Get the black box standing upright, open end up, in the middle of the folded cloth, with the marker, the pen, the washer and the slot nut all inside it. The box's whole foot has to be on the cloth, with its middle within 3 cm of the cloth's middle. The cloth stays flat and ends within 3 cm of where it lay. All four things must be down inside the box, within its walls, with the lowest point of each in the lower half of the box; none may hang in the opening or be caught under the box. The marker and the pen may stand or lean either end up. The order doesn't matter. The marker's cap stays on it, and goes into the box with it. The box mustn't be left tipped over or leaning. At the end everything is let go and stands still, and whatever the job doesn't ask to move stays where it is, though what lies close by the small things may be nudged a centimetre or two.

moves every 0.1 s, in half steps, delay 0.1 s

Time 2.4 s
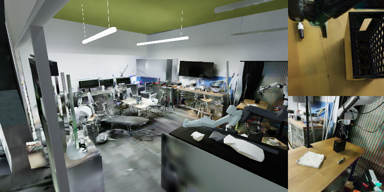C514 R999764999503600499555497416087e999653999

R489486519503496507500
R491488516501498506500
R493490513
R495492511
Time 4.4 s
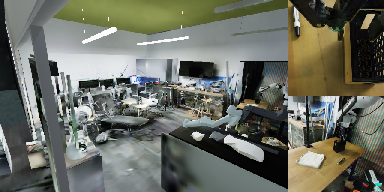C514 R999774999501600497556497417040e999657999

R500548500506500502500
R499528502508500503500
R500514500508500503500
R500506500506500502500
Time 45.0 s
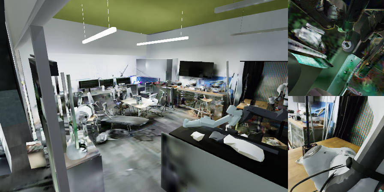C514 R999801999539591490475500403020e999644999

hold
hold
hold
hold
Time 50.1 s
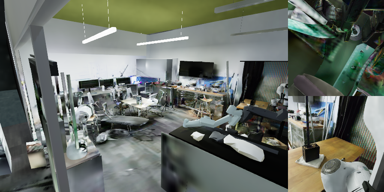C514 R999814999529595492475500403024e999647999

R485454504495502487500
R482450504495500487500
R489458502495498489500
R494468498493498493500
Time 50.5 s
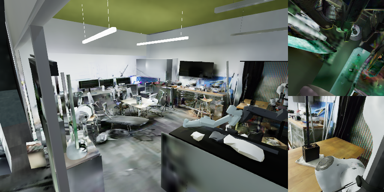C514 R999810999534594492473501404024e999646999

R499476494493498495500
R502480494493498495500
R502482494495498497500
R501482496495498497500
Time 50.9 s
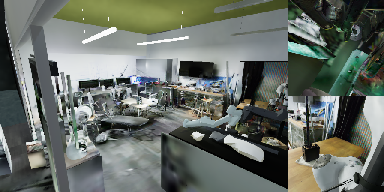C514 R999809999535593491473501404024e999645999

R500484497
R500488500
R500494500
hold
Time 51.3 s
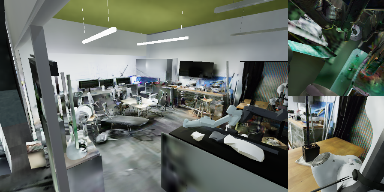C514 R999807999536593490474499403024e999645999

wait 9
R493482503
R485460504
R466422523
R448390539
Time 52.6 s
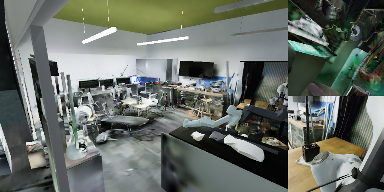C514 R999805999537592489474499404024e999644999

R434368568504508508500
R428358591508518513500
R429362609510524514500
R433368617510526514500
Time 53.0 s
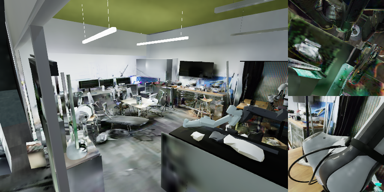C514 R999787999533594489467500406024e999641999

R433378622510524514500
R432386626511524513500
R429398634512524511500
R429406641513522509500
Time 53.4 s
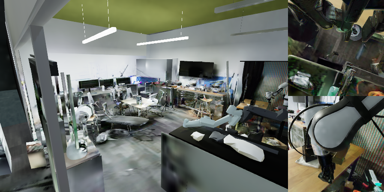C514 R999770999523597488454500411024e999640999

R424420647513524509500
R421430652511526508500
R415446656513528507500
R410458660511530505500
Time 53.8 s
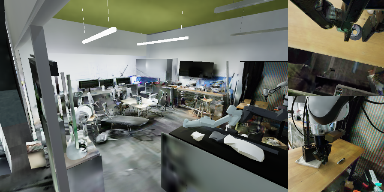C514 R999758999514599490444500417024e999640999

R408472663512530504500
R404482665512530504500
R403488667512528504500
R402492668511528505500
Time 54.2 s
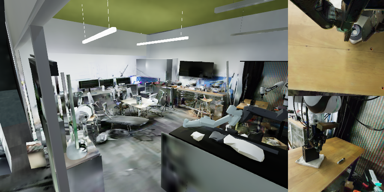C514 R999753999507599493433499426024e999643999

R401500670513530507500
R399504671514534508500
R406524659513530507500
R412538644512524504500
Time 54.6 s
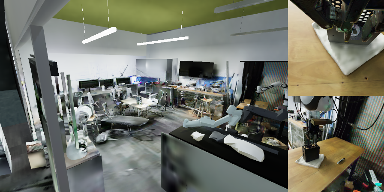C514 R999752999501600495423498436024e999649999

R432554609510516503500
R446560579510510500500
R463544552510506500500
R473524537510504500500
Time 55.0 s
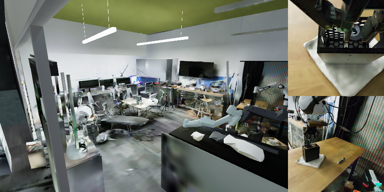C514 R999761999500600495420497440024e999655999

R482504529510504500500
R485496524510504500500
R488494523510504500500
R489496522510504500500
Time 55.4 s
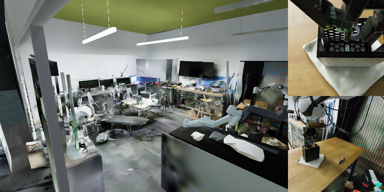C514 R999761999500600496419497441024e999657999

R490500517508502499500
R492504511506502499500
R494504505
R498504503
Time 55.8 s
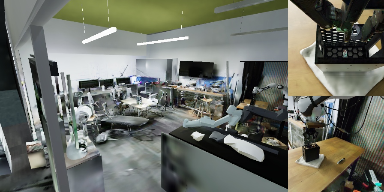C514 R999761999500600499419500442024e999657999

hold
hold
hold
hold
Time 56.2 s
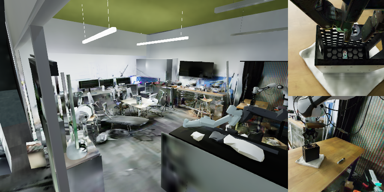C514 R999761999500600500419500442024e999658999

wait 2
R501514498
R501530498
R500558497
R502582497
R503598495
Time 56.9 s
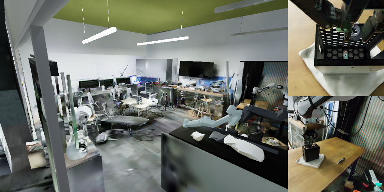C514 R999766999500600500419499442024e999659999

R505602496
R505588496
R507572497
R508550496
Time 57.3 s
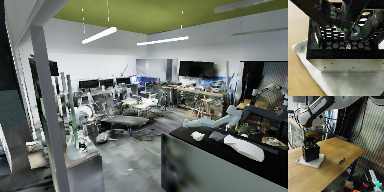C514 R999780999500600499419499441024e999663999

R508536496
R506524495
R507518493
R509512494
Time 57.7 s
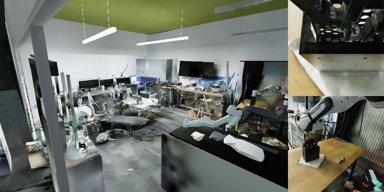C514 R999785999500600499419499441024e999665999

R509508494
R509506494
R509504494
R509504494
R509502494
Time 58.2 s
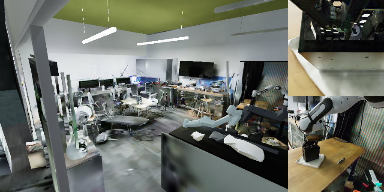C514 R999786999500600499419499442024e999666999

R508500496
R505496496
R504494498
R504492498
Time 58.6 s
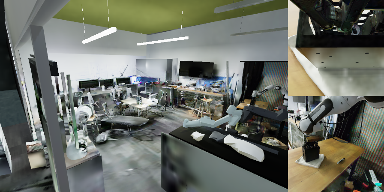C514 R999787999500600499419500442024e999665999

R504492498
R503494500
hold
hold
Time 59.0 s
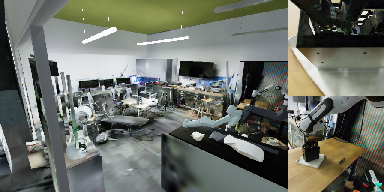C514 R999785999500600500419500442024e999665999

hold
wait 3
R498502499500498500506
R498502499500498500506
hold
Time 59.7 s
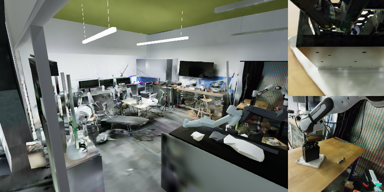C514 R999785999500600500419500442030e999665999

hold
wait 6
R499484502
R499468502
R499430502
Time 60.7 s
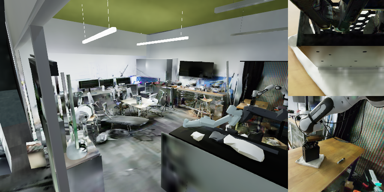C514 R999785999500600500419500442030e999664999

R500398500
R514358498
R526334494
R575360488488510496500
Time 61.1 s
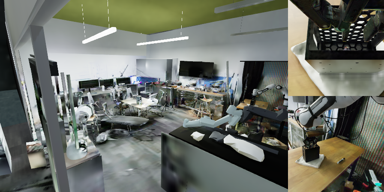C514 R999770999499600502419501441030e999659999

R620396483479520495500
R660452479472526495500
R680494476471528496500
R686518471470528498500
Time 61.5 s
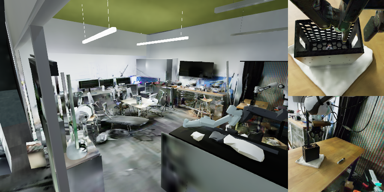C514 R999758999503600495413500451030e999652999

R683524464470528498500
R678524460471528499500
R674520460471528499500
R670518459472528502500
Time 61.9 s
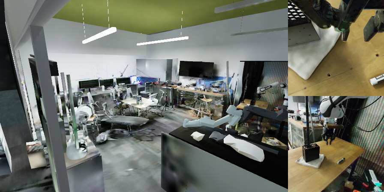C514 R999764999505598483407498464030e999648999

R666518461472528502500
R663520464472530502500
R660522465472530502500
R657524467472532502500
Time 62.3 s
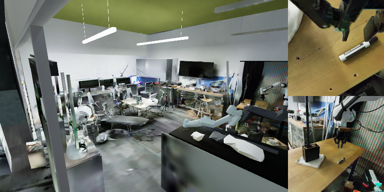C514 R999769999504595471402497478030e999646999

R655526469472532502500
R651528471473532503500
R649530474473530503500
R648534478473530503500
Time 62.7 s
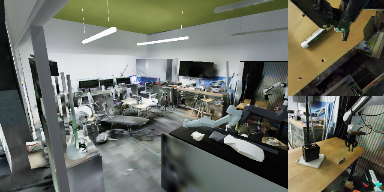C514 R999775999501592460400498494030e999646999

R648538483472530502500
R643552482469534502500
R642564481467536501500
R612580477474526501500
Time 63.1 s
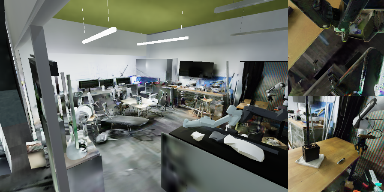C514 R999782999495586449401500510030e999648999

R584592479483516503500
R539586484489508505500
R507578490495504504500
R490552497499504504500
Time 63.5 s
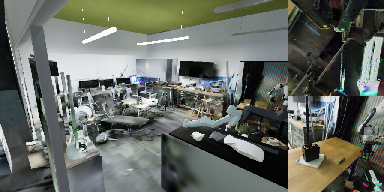C514 R999794999493582443401502516030e999653999

R485530504501504506500
R481512509503504507500
R482502512503504507500
R482502512503504507500
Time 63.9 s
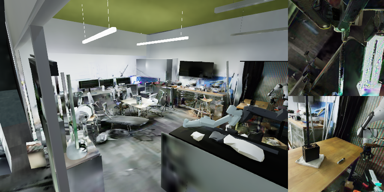C514 R999798999493581442401503516030e999655999

R482502512503504507500
R486500510501502506500
R491500509
R497500508
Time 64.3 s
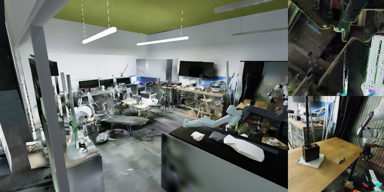C514 R999798999490582443401500517030e999655999

R501500506
hold
hold
hold
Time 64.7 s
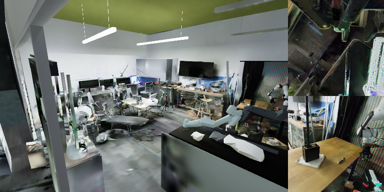C514 R999798999490582444401500517030e999655999

hold
hold
hold
hold
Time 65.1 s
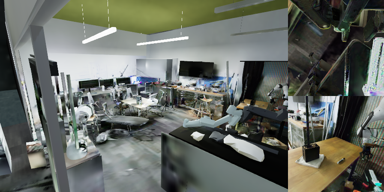C514 R999798999490582444402500517030e999655999

R500496497
R500496497
R500496497
R496506485
R494516474
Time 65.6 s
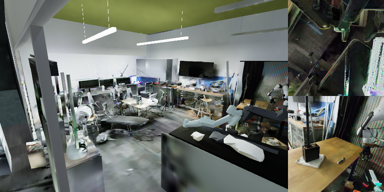C514 R999798999490582443401500517030e999655999

R491534451
R488546437
R488546445
R491548451506502499500
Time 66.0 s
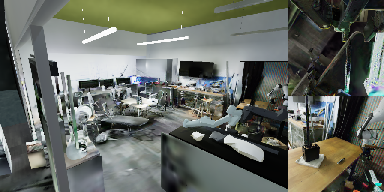C514 R999802999490580441401500517030e999656999

R491544461508502499500
R493540465508502499500
R496530475507500500500
R495528479506500499500
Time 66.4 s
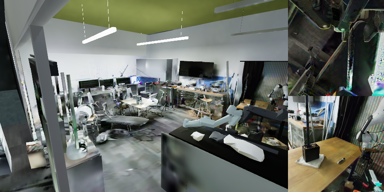C514 R999807999489580441402500518030e999656999

R497526483506500499500
R496528485507500497500
R497528483507500497500
R497528483507500500500
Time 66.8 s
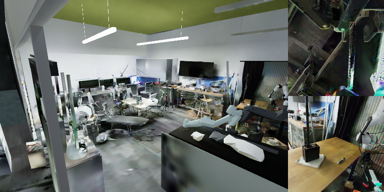C514 R999809999489580441402500518030e999657999

R498524486506500499500
R499520487506500499500
R499518492507500497500
R500516493508500499500
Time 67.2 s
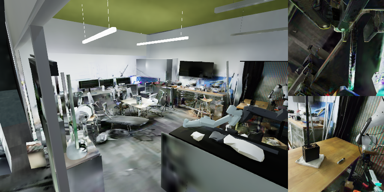C514 R999811999489580441402500518030e999658999

R499514494508500499500
R499514494506500499500
R499512494506500499500
R499512494506500499500
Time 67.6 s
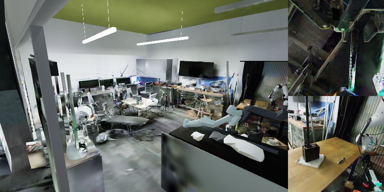C514 R999812999489580441402500518030e999658999

R501510496506500499500
R501510496506500499500
R501508496
R499504494
hold
